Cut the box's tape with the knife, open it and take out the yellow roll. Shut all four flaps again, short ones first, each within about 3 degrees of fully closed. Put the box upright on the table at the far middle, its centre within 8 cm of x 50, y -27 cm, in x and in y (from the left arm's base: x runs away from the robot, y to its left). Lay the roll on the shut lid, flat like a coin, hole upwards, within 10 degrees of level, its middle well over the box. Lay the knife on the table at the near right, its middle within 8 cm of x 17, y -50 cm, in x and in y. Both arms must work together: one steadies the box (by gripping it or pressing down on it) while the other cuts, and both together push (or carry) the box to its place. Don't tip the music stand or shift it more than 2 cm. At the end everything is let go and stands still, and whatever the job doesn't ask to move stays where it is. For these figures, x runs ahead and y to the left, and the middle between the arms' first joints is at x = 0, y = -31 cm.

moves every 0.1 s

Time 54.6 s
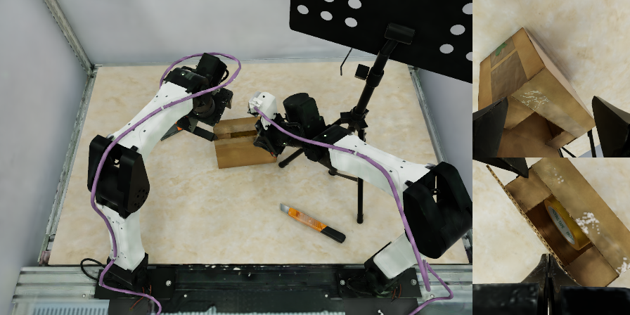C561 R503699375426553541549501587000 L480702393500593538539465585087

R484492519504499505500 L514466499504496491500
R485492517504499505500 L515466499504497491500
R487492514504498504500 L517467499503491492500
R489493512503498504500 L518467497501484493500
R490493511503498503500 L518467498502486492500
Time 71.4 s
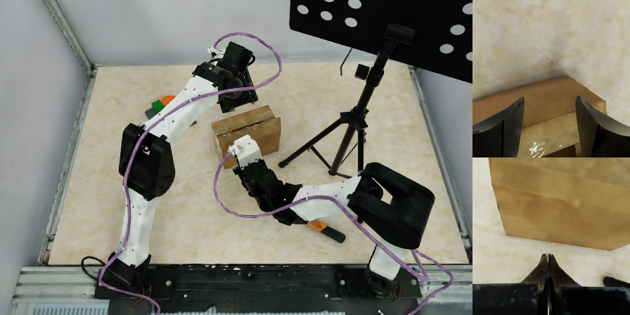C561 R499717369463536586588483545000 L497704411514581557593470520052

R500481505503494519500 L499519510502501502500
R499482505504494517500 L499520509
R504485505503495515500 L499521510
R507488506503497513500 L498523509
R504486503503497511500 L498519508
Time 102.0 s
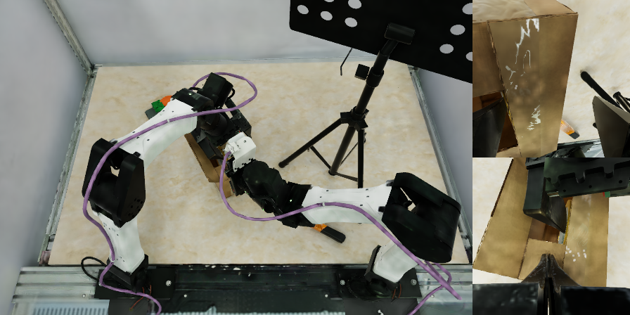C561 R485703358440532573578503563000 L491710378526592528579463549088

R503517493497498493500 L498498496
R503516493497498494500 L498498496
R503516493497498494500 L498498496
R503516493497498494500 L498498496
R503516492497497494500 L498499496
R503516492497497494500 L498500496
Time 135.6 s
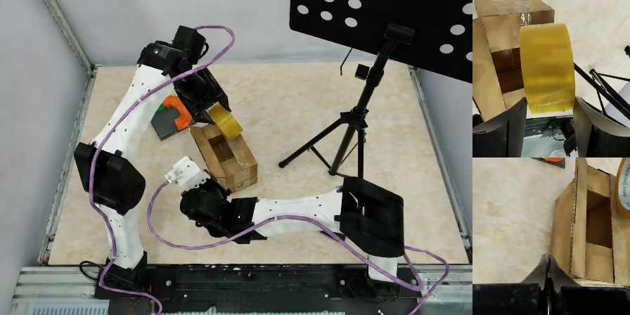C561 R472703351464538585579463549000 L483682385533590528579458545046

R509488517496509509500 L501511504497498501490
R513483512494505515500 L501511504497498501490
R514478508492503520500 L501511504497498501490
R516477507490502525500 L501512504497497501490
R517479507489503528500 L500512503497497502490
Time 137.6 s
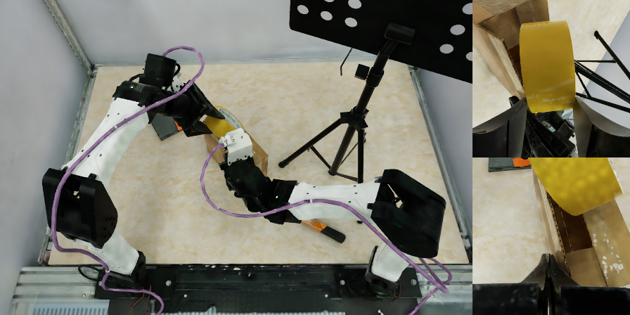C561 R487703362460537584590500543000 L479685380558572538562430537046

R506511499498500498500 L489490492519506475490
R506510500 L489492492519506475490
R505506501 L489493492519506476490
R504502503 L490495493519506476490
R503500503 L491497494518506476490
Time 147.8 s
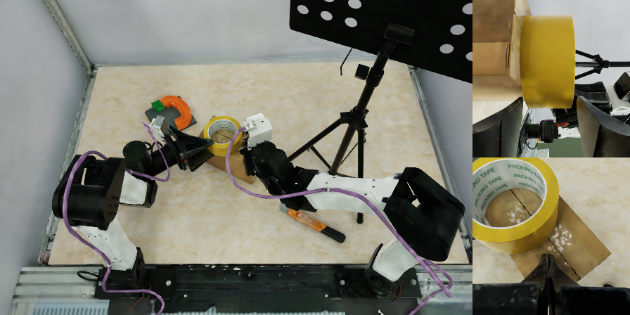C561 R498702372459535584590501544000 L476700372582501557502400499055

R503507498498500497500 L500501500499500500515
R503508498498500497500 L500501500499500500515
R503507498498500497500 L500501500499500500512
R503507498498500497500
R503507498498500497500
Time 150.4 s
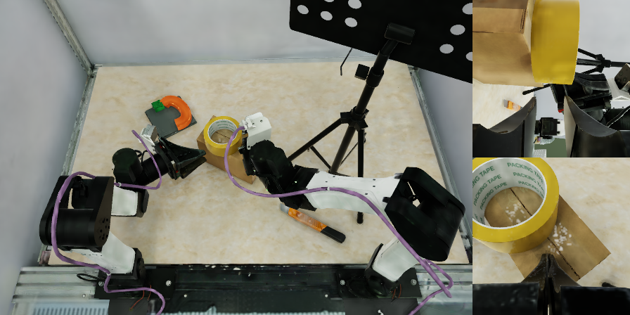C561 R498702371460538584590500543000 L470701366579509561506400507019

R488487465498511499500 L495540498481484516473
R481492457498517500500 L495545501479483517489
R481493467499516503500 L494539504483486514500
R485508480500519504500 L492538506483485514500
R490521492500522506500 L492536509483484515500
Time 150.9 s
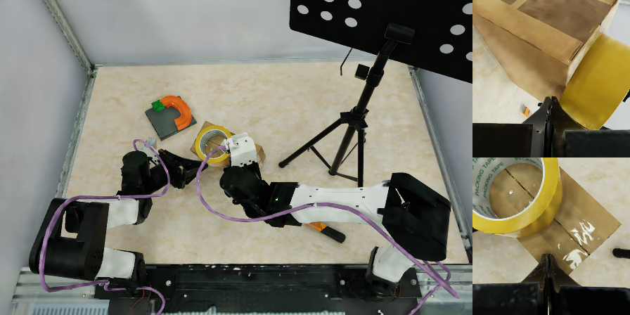C561 R493703358475540588595495529000 L470712365566533568517406529000

R492522498500520506500 L493528509487487513500
R493533498498517505500 L494520513490488513500
R496543497496513503500 L493513518493488511500
R496550496494511502500 L495509519494489510500
R494553494492508501500 L496507517495491509500
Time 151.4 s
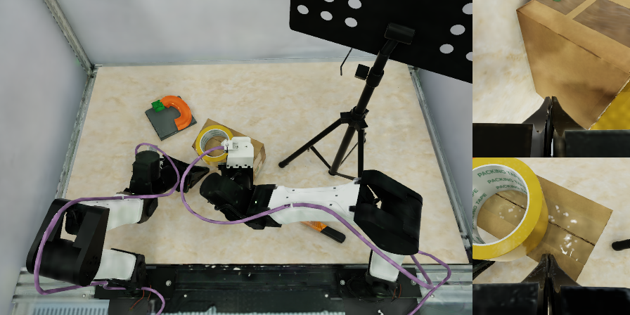C561 R493702362498530595600501502000 L470720366553550568525414544000

R492558490489503499500 L495507515495491507500
R492562488486497498500 L497507515496493506500
R491565486484493498500 L498507515496494504500
R489566486482490498500 L500506516497495504500
R489568486481489498500 L501504516498495503500
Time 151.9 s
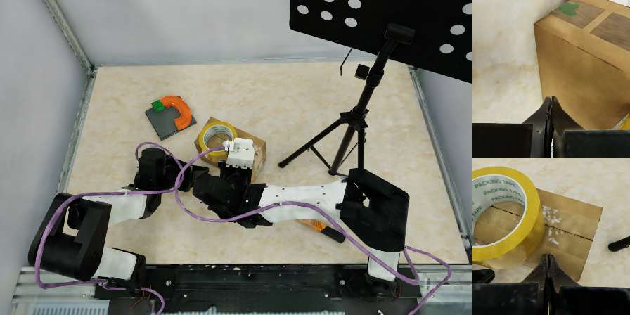C561 R494702364508524597599505491000 L469724367546557568527418551000

R489571487481488497500 L502503515499496503500
R488571486480488497500 L501500514499496502500
R487570483479486496500 L500499513500497502500
R485571480478485496500 L499497512
R485571479478484495500 L500497511
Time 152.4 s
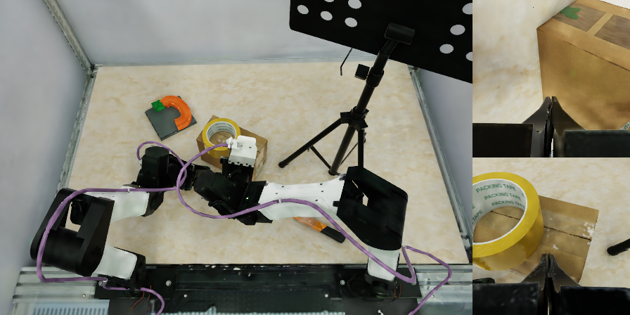C561 R495702366511522597599507487000 L469725368544559567527420553000

R484570478478484495500 L500497511
R484570478478484495500 L500496511
R484570478478484495500 L501497509
R484570478478484495500 L500498505
R484570478478484495500
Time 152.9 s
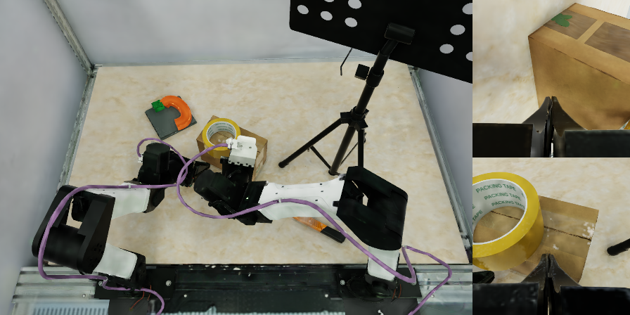C561 R495702366511522597599507487000 L469724371543559569527419552000

R484570478478484495500
R484570478478484495500
R484570478478484495500
R484570478478484495500
R500500500500500500500
hold
R498498497
R497505495498498498500
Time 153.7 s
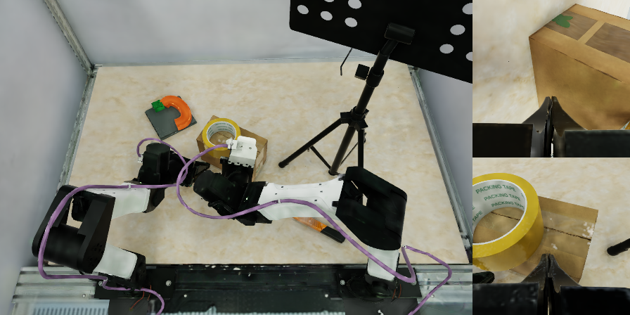C561 R495702366512521597599507486000 L469724371542559569527419552000

R497505496497498498500
R497498496497498498500
R497490496497498498500
R492491488496496498500
R486493481494495499500
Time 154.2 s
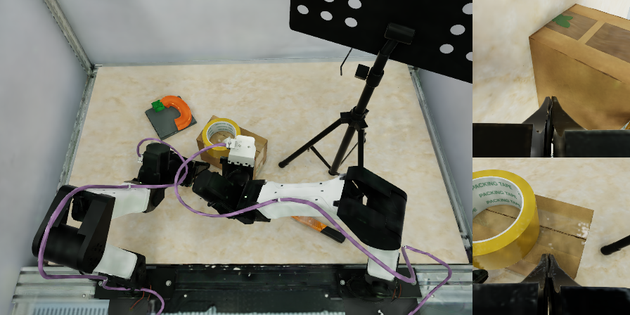C561 R497702366513523596599501486000 L469724371542559569527419553000

R481493476493494501500
R476493471493493502500
R477494477495494504500
R480493485497496507500
R483504495498497509500
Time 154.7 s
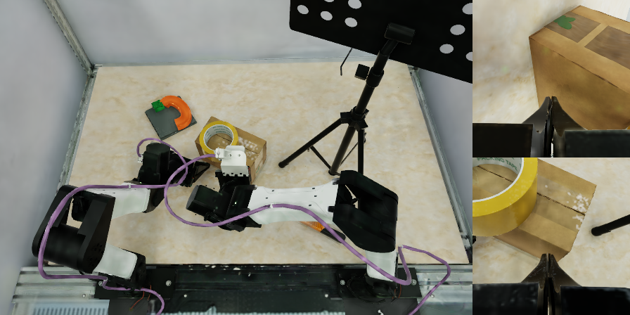C561 R496708357512532594599485493000 L469724371542559569527419553000

R480506501499498514500
R478503503501498516500
R477508505501498516500
R474505506502498518500
R473502509503498518500
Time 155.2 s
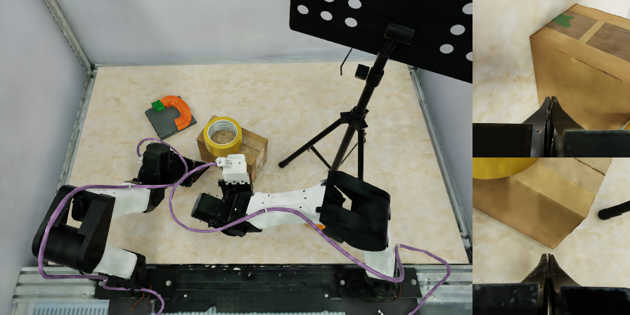C561 R498720355510539591598481497000 L469724371542559569527419553000

R473496510504499518500
R472491511506499518500
R472487511507500519500
R473486511507500518500
R474484511507501518500
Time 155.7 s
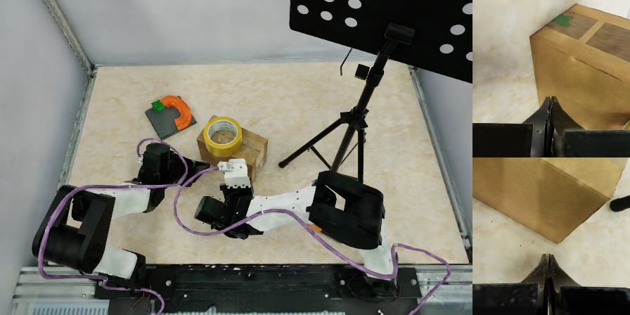C561 R498727356509542590598481499000 L469724371542559569527419553000

R474483511507501518500
R474483511507501518500
R474483511507501518500
R474483511508501517500
R474479511508501517500
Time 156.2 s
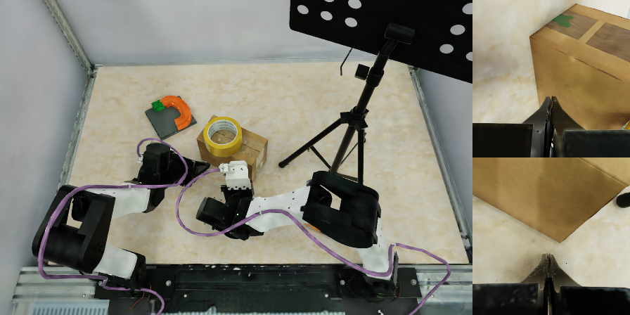C561 R498731356509542590598482499000 L469724371542559569527419553000

R474476510508501517500
R474473510508501517500
R474473510508501517500
R474473510508501517500
R475473510508501517500
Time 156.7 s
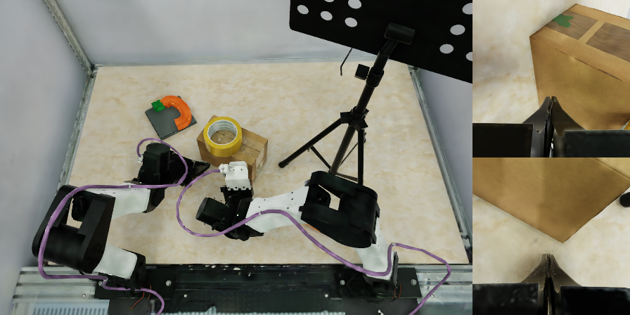C561 R497731356508542591599484499000 L469724371542559569527419553000

R476474510507501516500
R479475509507501514500
R482477507506501512500
R485478507505501511500
R488481505504501508500
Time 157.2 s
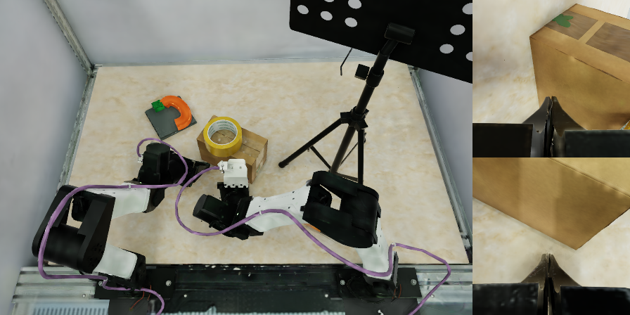C561 R493727358504539592600494498000 L469724371542559569527419553000

R494487504503501505500
R498495501
R502502500
R503504499
R503504499
R502504499
R502504499
R502504499
R502504499
R502504499
R502504499
R503504505 L501500506
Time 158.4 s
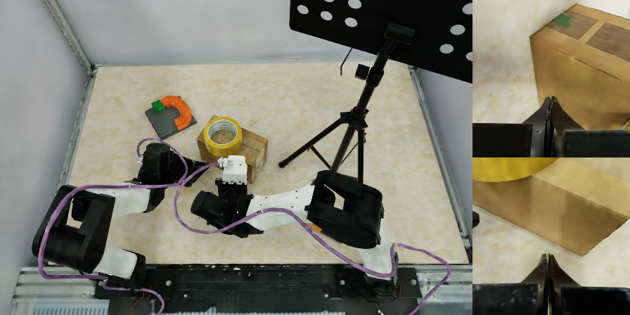C561 R491724359503537593600498497000 L469724371542559569527419553000

R504504511 L503500513
R505504516 L504500519
R504504520 L504498522
R504506522 L504497523
R502508522498498501500 L504497525
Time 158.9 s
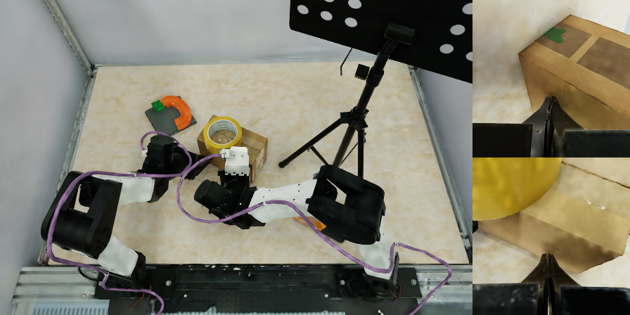C561 R494722366506535593600496495000 L471725377542560568528420554000

R502509524498497501500 L505497529
R502510527498497501500 L506497532
R502511529498496501500 L506497534
R502513530497496501500 L506497534
R500514530497495501500 L506498532
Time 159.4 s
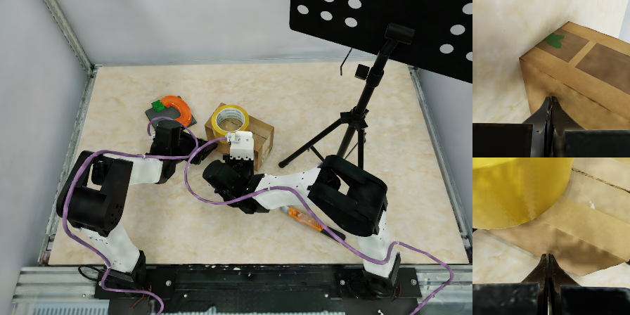C561 R497722377508535593600496493000 L474725390542559568528420553000

R499513528497495501500 L504498529
R495511522498495502500 L502499522
R492507520499495503500 L501499519
R489504518499495504500 L500500516
R489503517500496504500 L499500515
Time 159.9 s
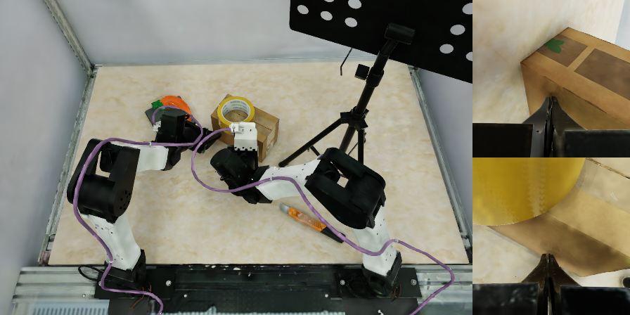C561 R500725384508537593600493494000 L477725398542559568528420553000

R489502516500496504500 L499500513
R490502513500496504500 L498499509
R490503512500496504500 L498499509
R490502513500497505500 L498499510
R490502514500497505500 L498499512
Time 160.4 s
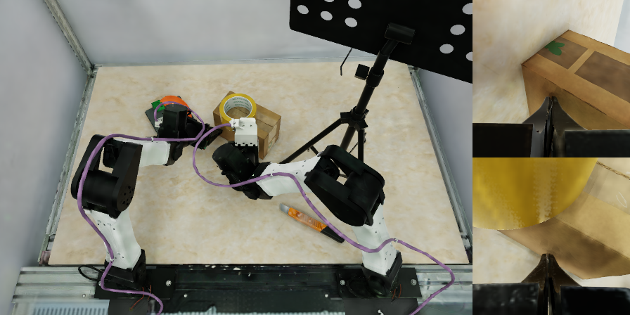C561 R500725387507537593600493495000 L477725401542560568528420553000

R490502514500497505500 L498499511
R490503511500497505500 L497499507
R489503508500497505500 L497499504
R489503506500497504500 L496499503
R489502506500497504500 L496499503
R489502506500497504500 L496499503
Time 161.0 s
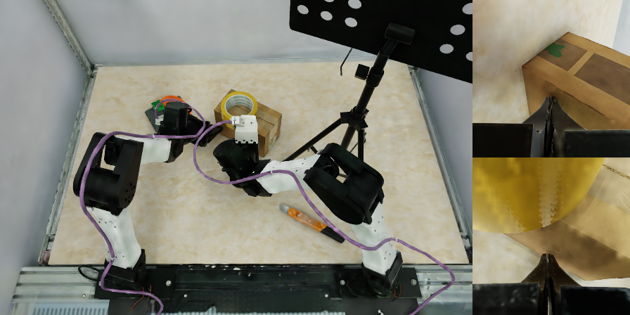C561 R500725389507537593600493495000 L477725403542560568528420553000

R490502505500497505500 L497499502
R491502504500497504500
R494502503500498503500
R496500501
R497500501
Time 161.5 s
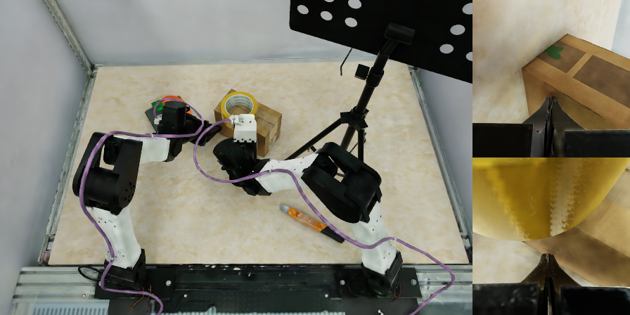C561 R498726390504538593600497498000 L477725404543559568528420552000

hold
hold
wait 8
R498498487 L493498489
R496496474 L486496478
R494490462 L479491467
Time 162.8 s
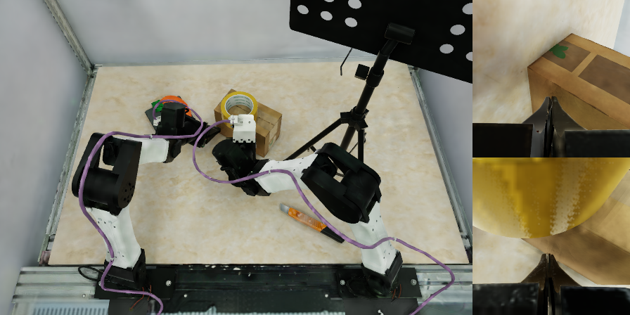C561 R496726389503538593600497498000 L475726401542561567528421554000

R493484452 L475483459
R498482459 L482477469503500499500
R502471463501503501540 L484471470503501499540
R506466466501505501540 L484471467501501500540
R507460466501505499540 L482470463499501500540
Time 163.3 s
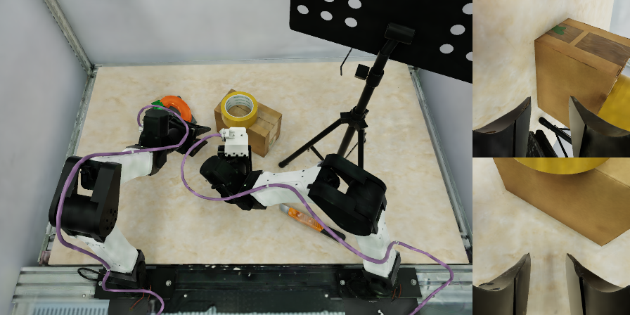C561 R492720375501539592600496500040 L468716391542558570527419552040

R503452465501503500540 L483465463498501500540
R503459476502503501540 L490477472498502500540
R508471487502504501531 L495495478496502501531
R511484494502504500509 L498509485494502501509
R511492496501504499500 L499512488495501501500
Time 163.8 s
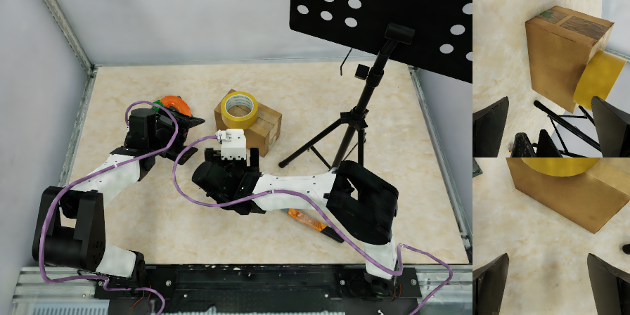C561 R491711369502539592600497500085 L464707385542558570527418551086

R508491496502503499500 L499508491497501500500
R507490497502503500500 L499506493
R505489497 L499506493
R502490498 L499505494
R500492498 L500503496
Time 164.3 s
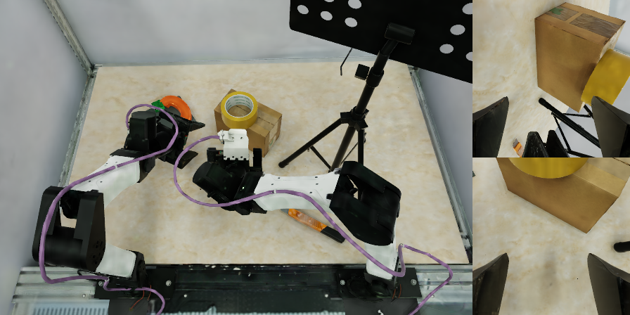C561 R493710368505538593600496497086 L464709384543560568528420553086

R499496499
L500497500
R499502500 L500496500
L500496501
L500497501
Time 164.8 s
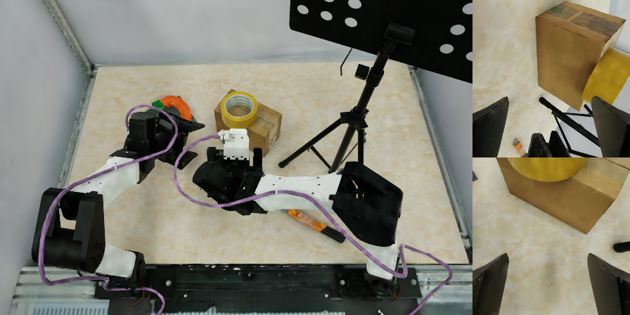C561 R493709368504537593600497496086 L464709383543559568528420553086

hold
hold
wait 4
R506490507500499500460
R513479514500499500460
R514477515500499500460
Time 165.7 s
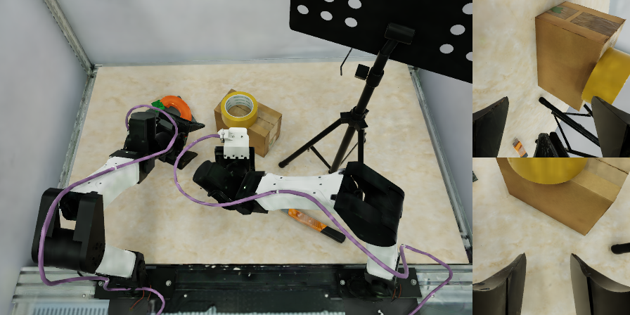C561 R494706369504537593600496497045 L464709383543559568528420553086

R519473522500499501460
R523475526499499500460
R526484531498498499472
R528491535498498499500
R525498535498497500500
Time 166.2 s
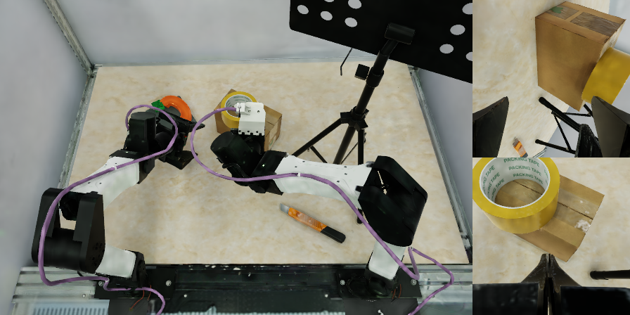C561 R503697380507536593600498493000 L464709383543559568528420553086

R522505533498496499500
R518510531498495499500 L507501501
R516511531498495499500 L513502500
R509510522499495500500 L519504500
R503510512499495499500 L523506499
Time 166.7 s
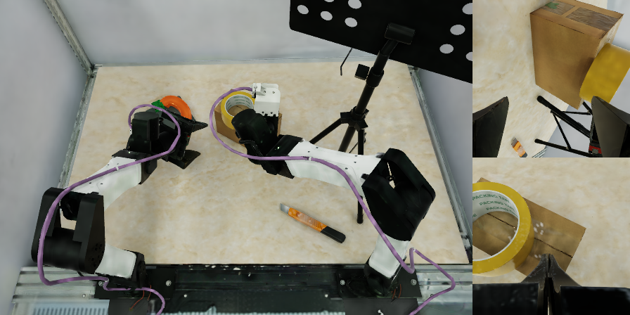C561 R511696392507536593600498493000 L467708383544558569528418551086

R498517503498495499500 L522509500
R497524500498495498500 L521512501498497501500
R498529499497496498500 L519514501497496501500
R499531499497496498500 L519513501497496501500
R498530500497497499500 L519511502498496501500
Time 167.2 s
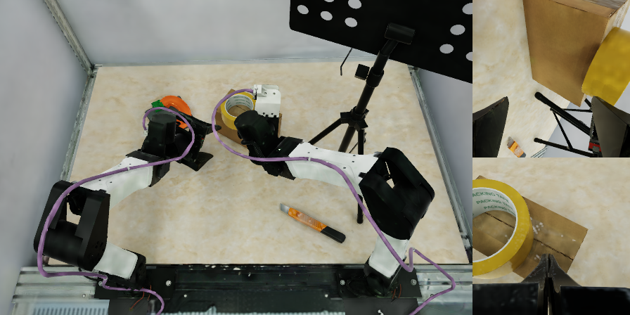C561 R511699392506536593600498494000 L476709382545558568529419551086

R499529500498497499500 L519510503498496501500
R499524501498497499500 L516508507499496501500
R499521500498497499500 L512505511499496500500
R499517500498497499500 L508502516500496500500
R499517500498497498500 L508497519501496500500
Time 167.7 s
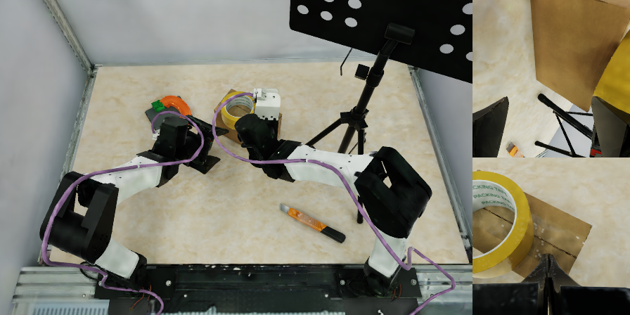C561 R510702392505535594600499495000 L480713382544561566529421553086

R500518500497497498500 L510494520502497500500
R500518500497497498500 L510494518502497500500
R500517499497498498500 L509495515
R500514498497498498500 L509497514
R501514498496498497500 L509497515
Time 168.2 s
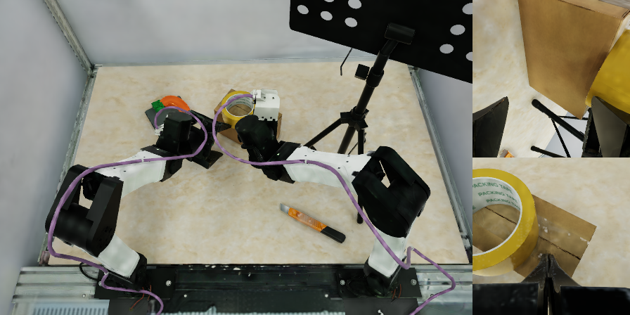C561 R510702393504534594600500496000 L482713386543560567529420553086

R502514497496499497500 L509497515
R503513497496499497500 L507497512
R503513497496499497500 L506497509
R503513497496499497500 L505497508
R503513497496499497500 L505496508
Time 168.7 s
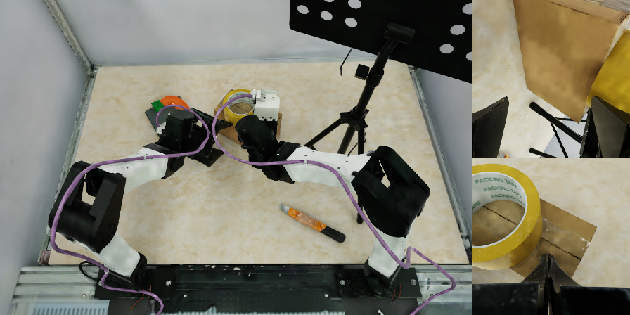C561 R510702393504534594600500496000 L483713387543560567529420553086

R503513497496499497500 L505497508
R503513497496499497500 L504497507
R503513497496499497500 L502498504
R503513497496499497500 L500499502
R503512497496499497500
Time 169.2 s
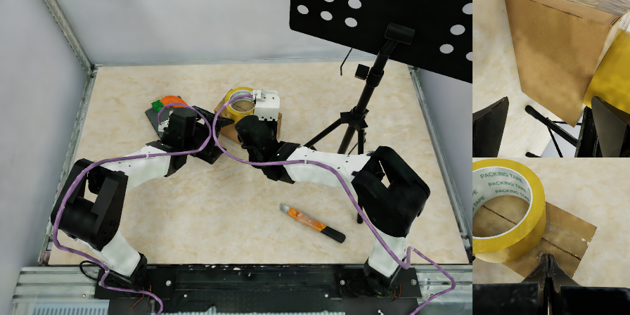C561 R509702393504533594600500496000 L484712389542560569528420553086

R503512497496499497500
R503513497496499497500
R503512497496499497500
R503513497496499497500
R501505497496499497500 L497500494
R499497497496499497500 L493500488
R498485496496499497500 L487499479
R498474496496499497500 L481497470
R496463486497500498500 L477495465
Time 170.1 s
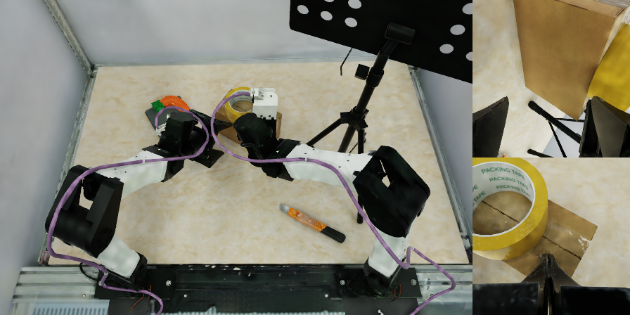C561 R509702392503538592600496498000 L482711385542559569527419552086

R494453479 L477494464
R494451479502502502500 L480500472
R491446473505502504530 L483508473496502502500
R492442474508504507530 L487513475495503502500
R494439476510506509526 L487515474494503503500
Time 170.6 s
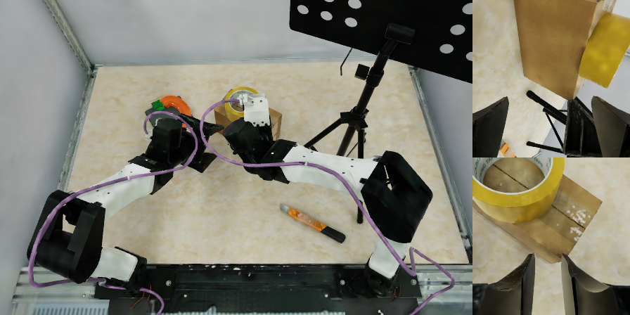C561 R506701382502546589599488504029 L478706379542555572525417549086

R495439482511507510500 L488513476494503502500
R497441486512508511540 L491511480495503502500
R499445490512508510540 L493513483495503502500
R499447491512508510540 L494516484495503503500
R498447492512507511518 L494517484495503503500
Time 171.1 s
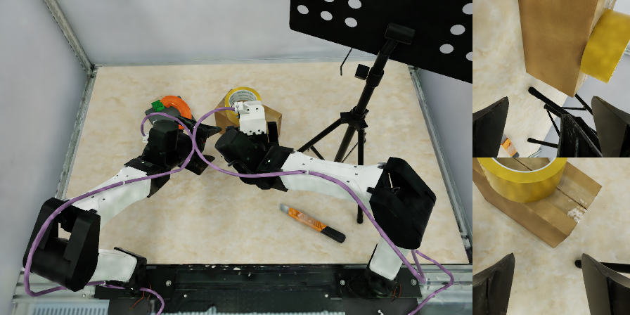C561 R505699375503546589599487504077 L476705377542556572525417550086

R498446494512507511514 L494516485495503502500
R498446495512507512505 L495514487496502502500
R498446496512507512500 L497506492
R498446496512507512500 L500501497
R499447498512507511500
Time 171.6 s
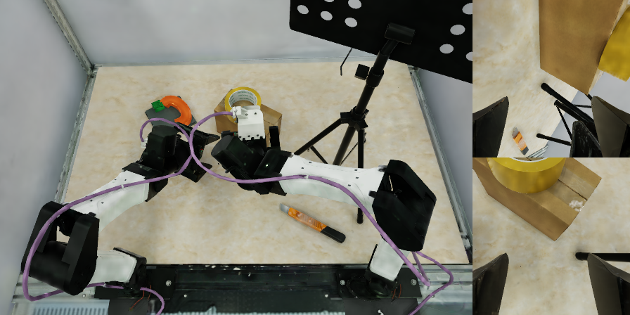C561 R504698371503547588599487503086 L475709374542559568528420553086

R499448501512506511500
R500449503512506512500
R500449504512506512500
R500449504512506512500
R500450504512506511500
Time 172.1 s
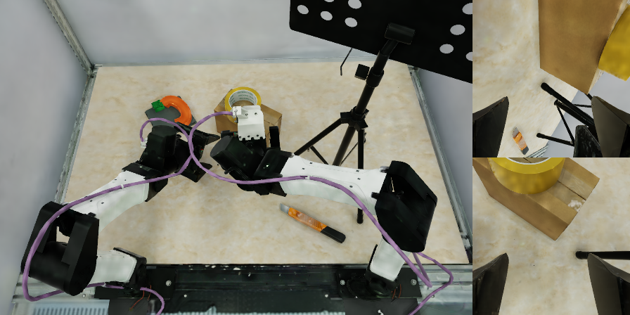C561 R504695371503545589599489502086 L475709374542559568528420552086

R500454504511506510500
R501467503509505507500
R503485502505503503500
R502500502
R500507501
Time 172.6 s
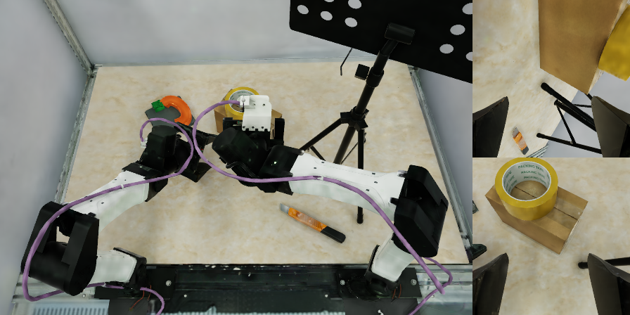C561 R504683372504536593600498497086 L475709374542559568528420552086

R499507500
R499508500
R500508500
R500508500
R500508499
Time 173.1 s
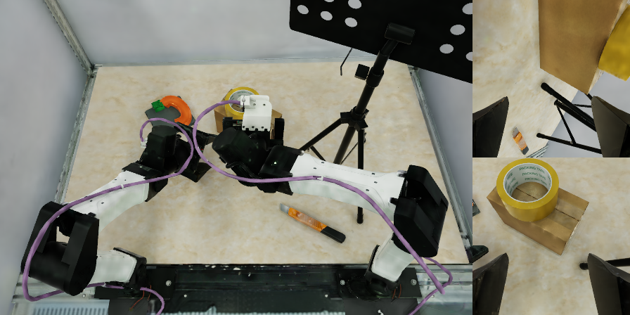C561 R504683372504536593600499497086 L475709374542559568528420552086

R500508499
R500506500
R499505500
R499504500
R499502500
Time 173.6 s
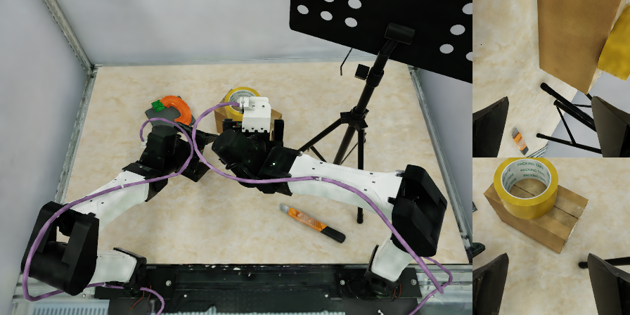C561 R504684372504536593600497497086 L475709374542559569528419552086

hold
hold
hold
hold
hold
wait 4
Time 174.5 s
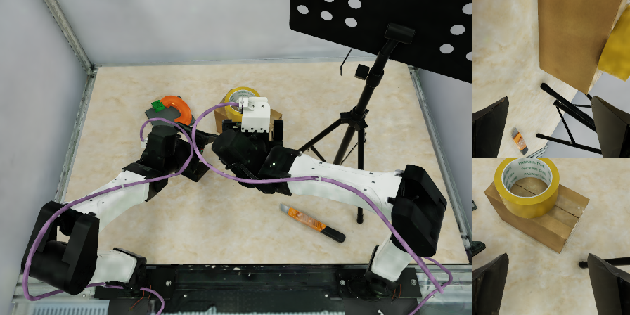C561 R504685372504537593600497497086 L475709374542559569528419552086

hold
hold
hold
hold
hold
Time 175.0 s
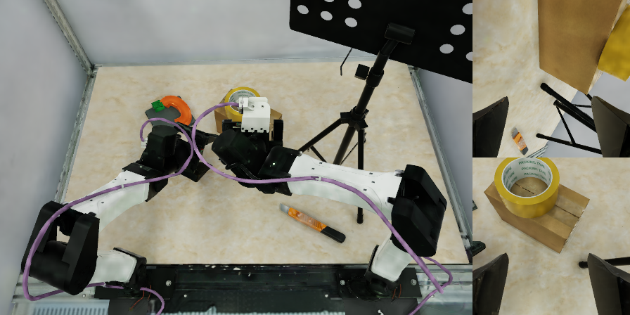C561 R504685372503537593600497497086 L475709374542559569528419552086

done
